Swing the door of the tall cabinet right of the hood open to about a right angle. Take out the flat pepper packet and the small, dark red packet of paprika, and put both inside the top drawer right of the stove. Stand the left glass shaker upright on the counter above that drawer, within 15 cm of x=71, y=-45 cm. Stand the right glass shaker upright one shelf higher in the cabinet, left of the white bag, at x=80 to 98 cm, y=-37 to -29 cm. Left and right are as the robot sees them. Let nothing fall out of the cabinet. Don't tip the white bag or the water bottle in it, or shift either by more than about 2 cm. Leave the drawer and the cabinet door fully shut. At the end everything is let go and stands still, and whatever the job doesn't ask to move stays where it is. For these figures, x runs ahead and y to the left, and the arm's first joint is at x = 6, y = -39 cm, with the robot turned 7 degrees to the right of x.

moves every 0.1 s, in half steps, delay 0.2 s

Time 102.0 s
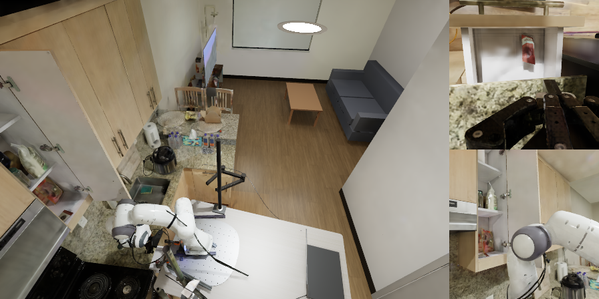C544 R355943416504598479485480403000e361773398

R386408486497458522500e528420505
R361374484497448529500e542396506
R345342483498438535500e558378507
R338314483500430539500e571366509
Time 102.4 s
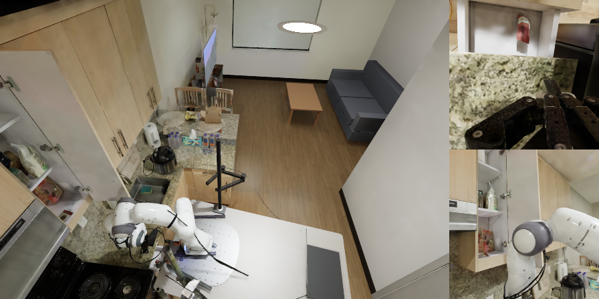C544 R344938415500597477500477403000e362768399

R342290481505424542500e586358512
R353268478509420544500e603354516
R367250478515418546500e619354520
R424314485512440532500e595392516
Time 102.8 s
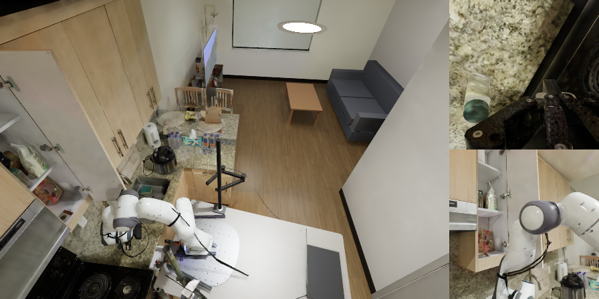C544 R316913412488596476537482409000e370752400

R434306487515440534500e606396518
R442292490520432538500e618400521
R433258491528424545500e638398528
R436228491531422550500e658400534
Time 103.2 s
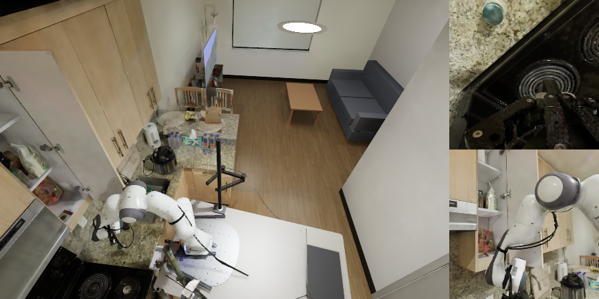C544 R297883410477594476567498426000e384736403

R470296492523444537500e626424527
R487298494526448537500e633434532
R500302500530446537500e636446534
R501282503539442543500e646452538
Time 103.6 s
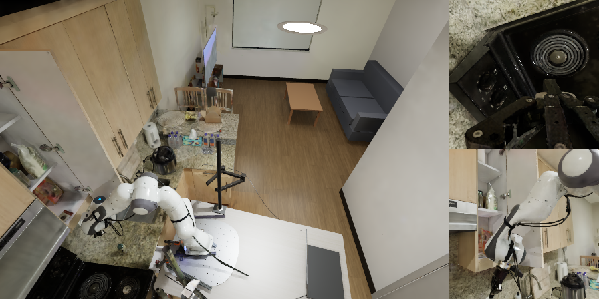C544 R284848409462590479585524453000e401724407

R507270507540442544500e654458540
R522278507540448544500e655468542
R533302505536454539500e645480542
R540336505533460534500e627488540
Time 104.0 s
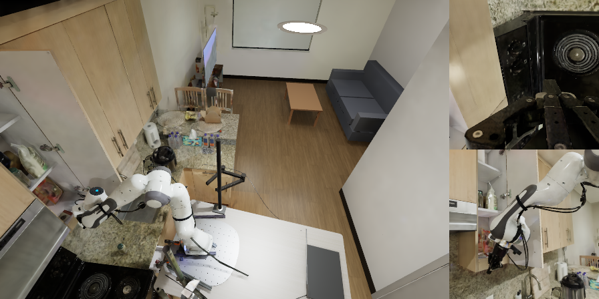C544 R280811410447583483585551486000e421717412

R540370505530466527500e605496534
R538406504524474521500e583500527
R531442501517482514500e559502520
R523474498512488508500e536502515
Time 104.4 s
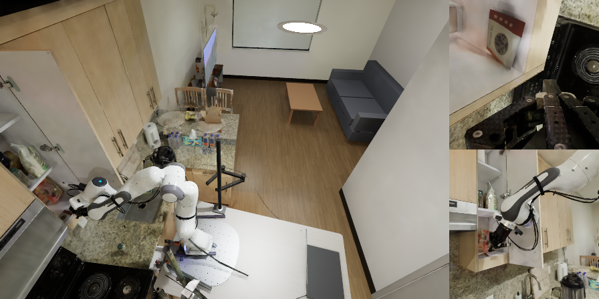C544 R283787411436576486576565508000e436715416

R517492500508492503500
R513502499506494502500
R510502499504494501500
R508502498504494501500
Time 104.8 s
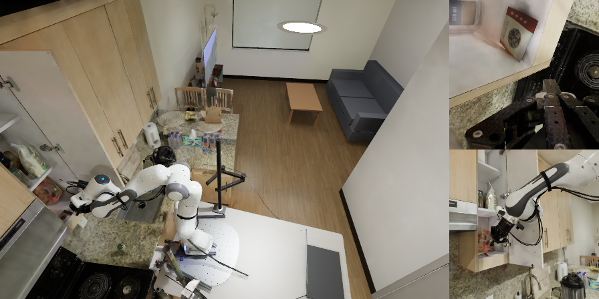C544 R285784411435574486573567512000e441715417

R507500500504496501500
R507500500
R506498499
R504498498
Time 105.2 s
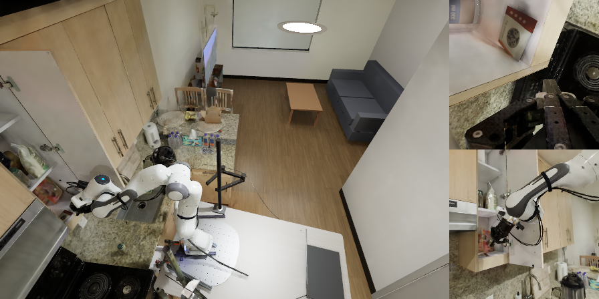C544 R285784411435575486573566515000e441715418

hold
hold
hold
hold
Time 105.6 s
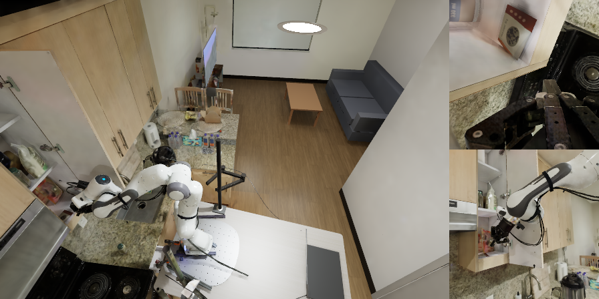C544 R286784411435575486573567516000e442716418

hold
R472508505501502503500
R446516512502502504500
R422524515504504505500
R404530517505504503500
R390530517
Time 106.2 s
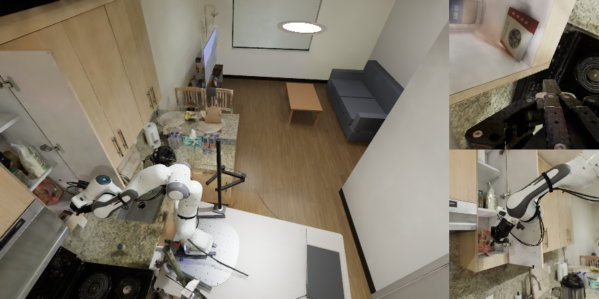C544 R284784411434574487572568515000e440716418

R382528517505502503500
R380526518
R380526518504502505500
R381526516
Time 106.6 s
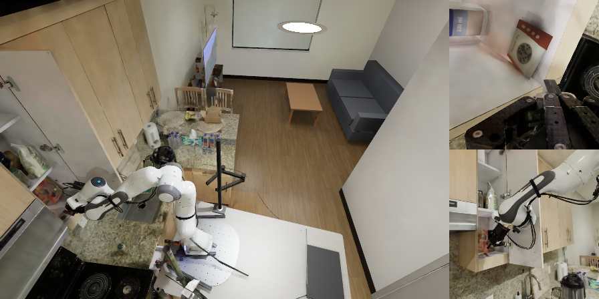C544 R273789414432573489571569515000e428716415

R381526516504500505500
R388528516502498504500
R395530514501496503500
R417534512499496502500
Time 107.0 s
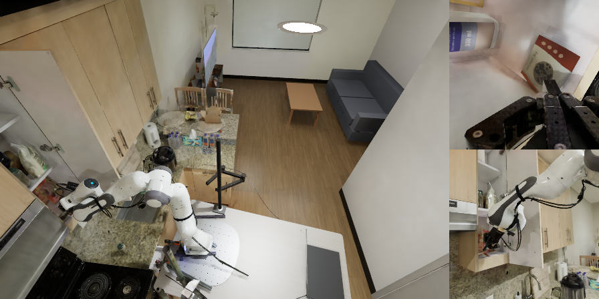C544 R261792416431572490570570515000e415718411

R440538508496494499500
R458540501494494498500
R469540496494494498500
R475528495496494499500
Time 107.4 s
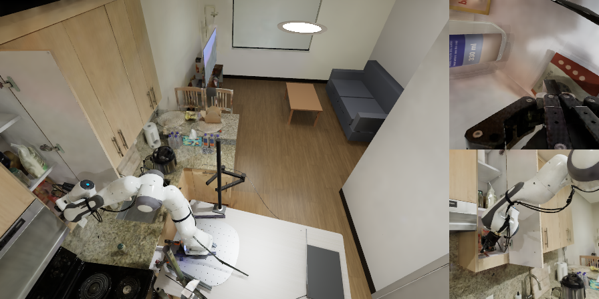C544 R252797418430571490569571516000e406722407

R477518494497494498500
R491516492495494497500
R504516491495494497500
R517516490493494496500
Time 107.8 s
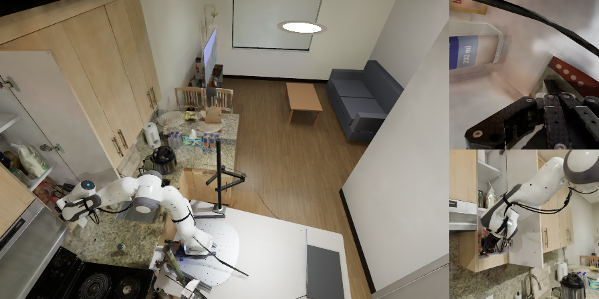C544 R251799419430570488568571516000e404723407

R528516487493494496500
R539516485493494496500
R550516483493494496500
R554516484493494496500
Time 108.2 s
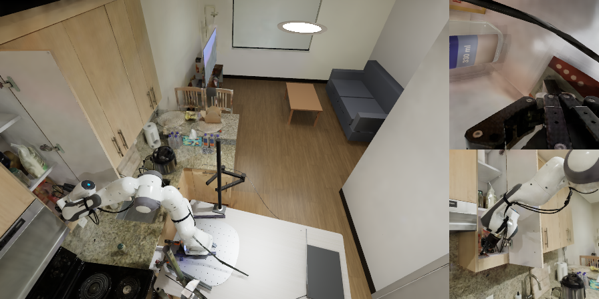C544 R252799419430570488568571516000e404722407

R557516483495496497500
R545516487495496497500
R532516488
R528500490497496498500
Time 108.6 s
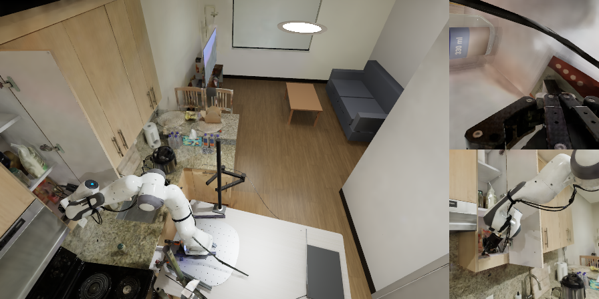C544 R257799418430570486569571516000e409721408

R527484489495496497500
R545480487495496497514
R557480483495496497514
R554486484495496497511
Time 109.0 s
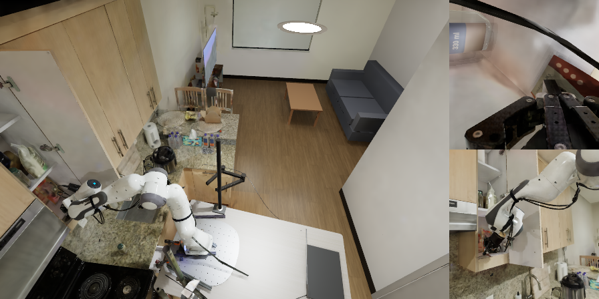C544 R260798417431570485569571516001e412719410

R557494483494500498519
R553500482494502498516
R548504482494504498514
R539502485496504499506
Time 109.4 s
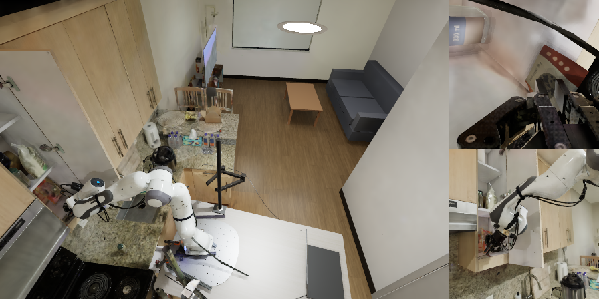C544 R266795417431570484569571516020e418718411

R531504490495512504517
R524506492494520506517
R522510493494522506516
R520512492491522506524
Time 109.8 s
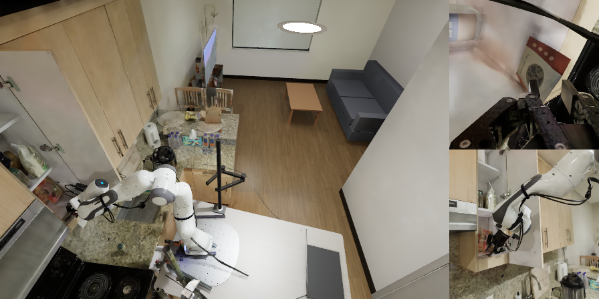C544 R271796416430570485568572513035e423717413

R521512495491524506516
R518510498491524506515
R515508496492516504507
R511504498494510501500
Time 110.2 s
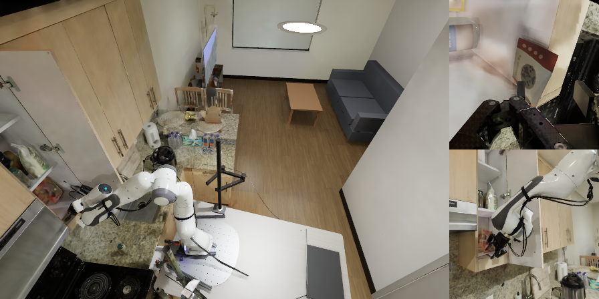C544 R273798415426567492567574503060e424716412

R506500502497506501500
R504496501
R504498501
hold
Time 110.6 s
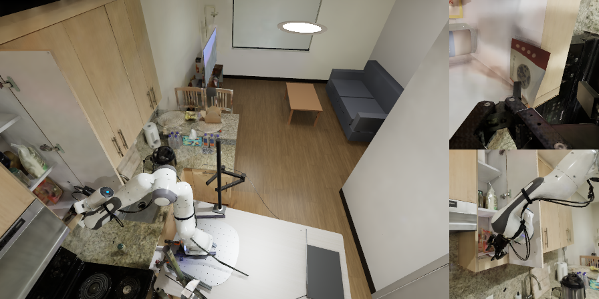C544 R275798415425566494566575499064e424716412

hold
hold
hold
hold
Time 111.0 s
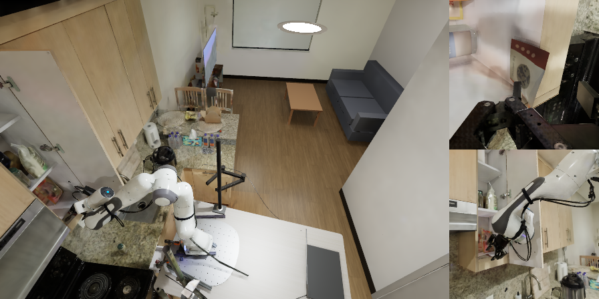C544 R275798415425566495566575497064e425716411

hold
hold
R486502500503504507500
R474506502507510512500
R461510500510512517500
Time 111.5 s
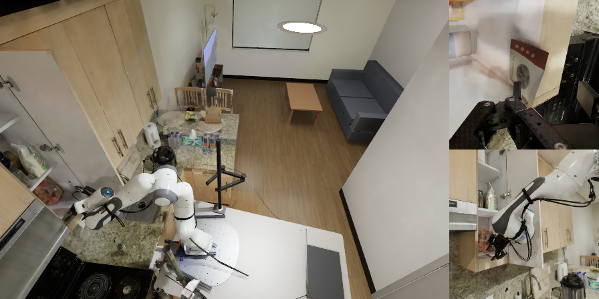C544 R275798415424565495565576497064e425716411

R454520500513514516500
R447526500512514518500
R443526503510516517500
R451520501508510513460
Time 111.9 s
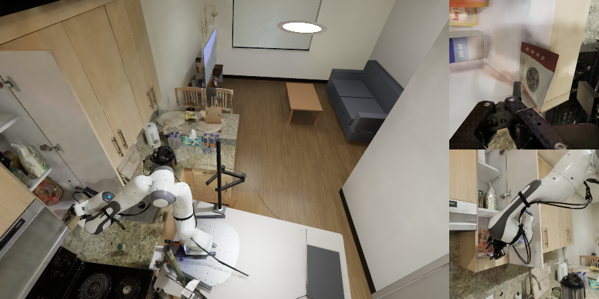C544 R272798415419558503558582498064e420717409

R461514500504506508460
R467504499502504504460
R473500501501502503460
R476498500501502503460
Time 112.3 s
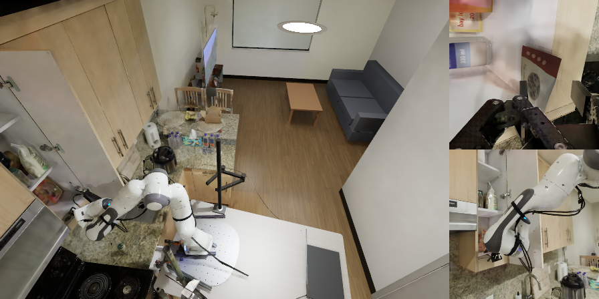C544 R269800415416554508554584498047e414719407

R477500502502502501466
R480502501502502501475
R486504503502502501484
R492504502503500499492
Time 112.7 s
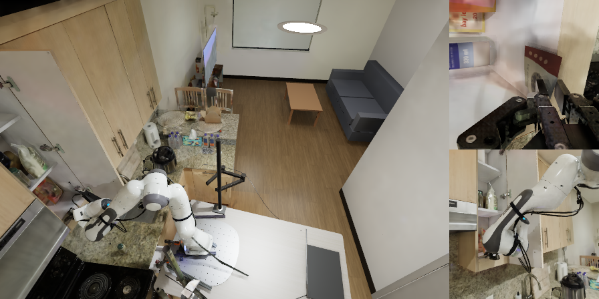C544 R267800415416553508553585497012e413719407

R498504503
hold
R504502501
R504502501
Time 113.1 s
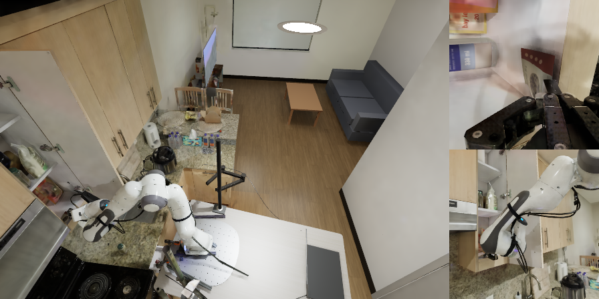C544 R265800415416553509553585497001e411720406

R504502501
R504502501
R504502501
R511490498498498499499
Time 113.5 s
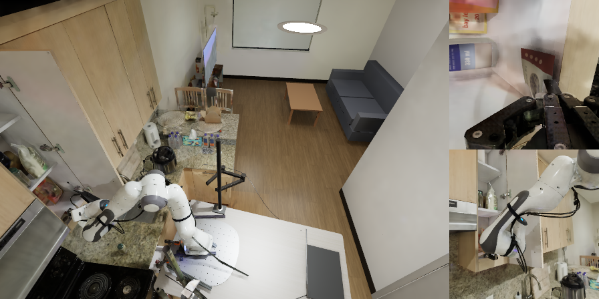C544 R265800415416553509553585498000e412719407

R518478498496496499499
R544466498496494499499
R572454500494492498499
R582454500494492498499
R595462487492484490499
R600474476490480483499
R582482478491482484499
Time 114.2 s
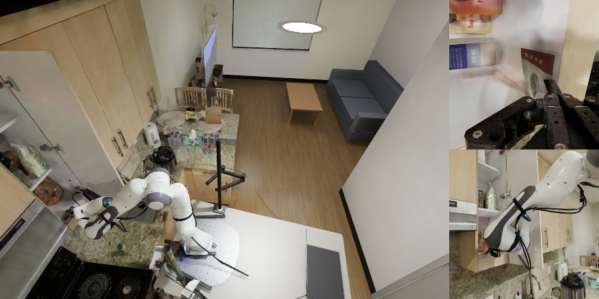C544 R270796416416553507553585498000e418718409

R572492469492482480499
R560504461492482476499
R552510458493482474499
R540506469498486482499
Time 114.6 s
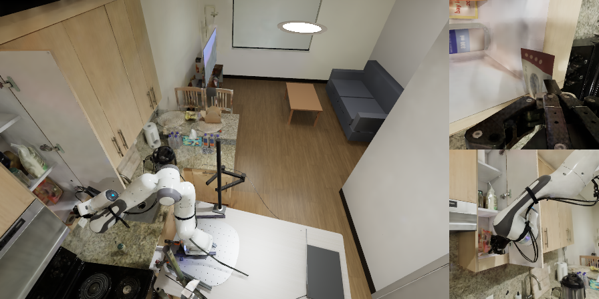C544 R279794412421561497561579498000e430716412

R533504472500490483499
R529504478500494486499
R527504482500498486499
R524502485502498487499
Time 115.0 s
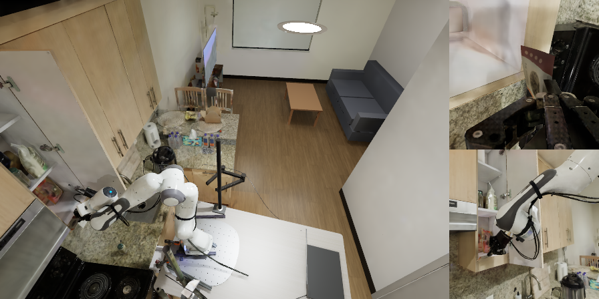C544 R284796407428569489569573502000e434715411

R523500487502500487499
R521498487502500487499
R521498487501500488499
R516496491499500490499
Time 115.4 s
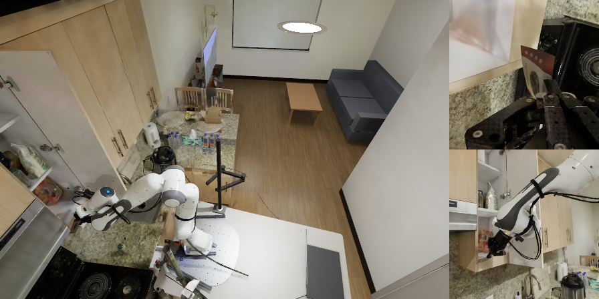C544 R286798404433573488573568504000e436715409

R512494496500502493499
R509492501
R508490503
R508490503
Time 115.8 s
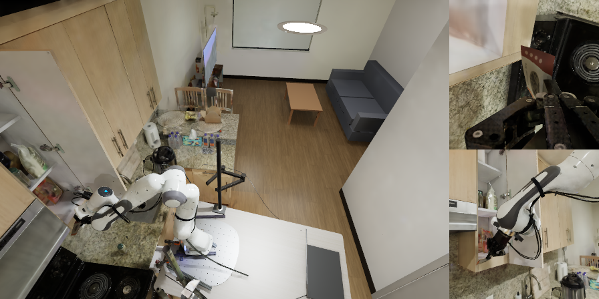C544 R287799402436576486576565504000e437715409

R508490503
R508492503
R506494502
R504498501
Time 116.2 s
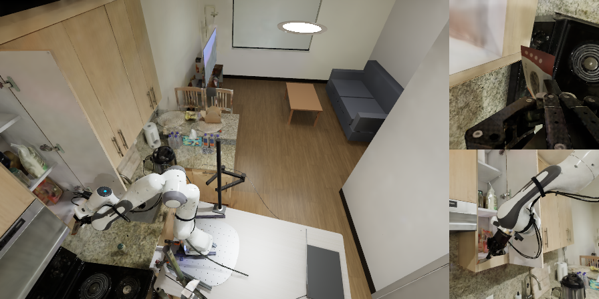C544 R288798403437576487577564504000e437715408

hold
R502504501
R502504501
R502504501
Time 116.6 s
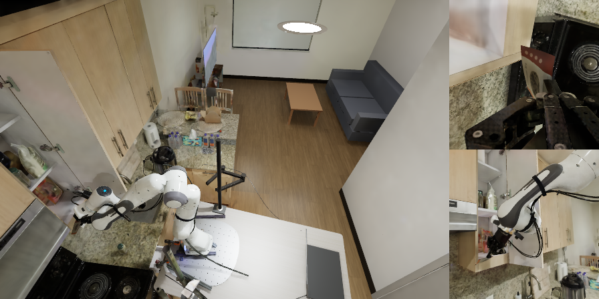C544 R288797403437577488577564504000e438715408

R502504501
R502504501
R502504501
hold
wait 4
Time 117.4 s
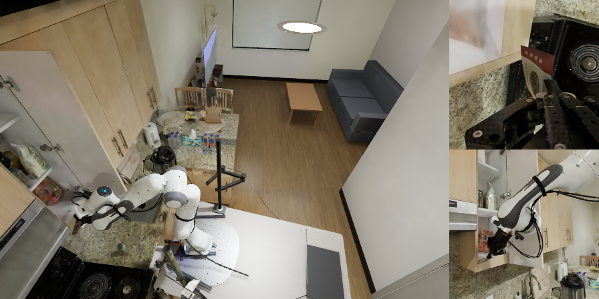C544 R289798403437577488577564504000e438715408

R499504502497502501499e497500501
R498522503491508496499e484500502
R496550507479520488499e466500504
R493586510465536481499e442502504
R489622512452550470499e413506507
R490656515442562464499e391510509
R494684516435576457499e369518508
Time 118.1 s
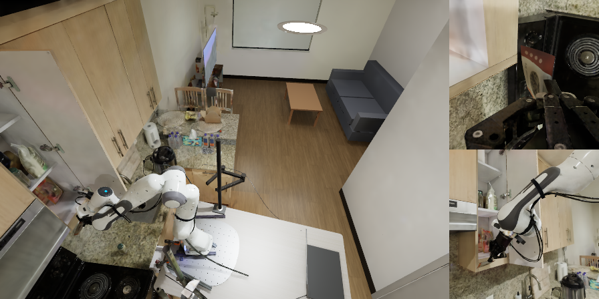C544 R290807404441580486581557484000e433716408

R500704514430588450499e355528508
R507720512426600445499e341542507
R515734510426610441499e332556506
R528744512430620439499e326570504
